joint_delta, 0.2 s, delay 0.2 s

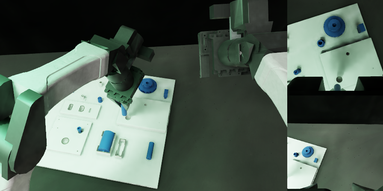R joints 0 72 71 -43 -1 1, 330 -249 215, 72 1 -69, 0 -100 -2, 70. L joints -37 117 99 -50 0 -1, 353 -13 81, 29 -22 -93, -59 -81 1, 13. Camera -121 -8 717, 62 -8 -78, -13 -99 0

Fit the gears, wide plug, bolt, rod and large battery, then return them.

R500500500500500500499 L492516505512499505487
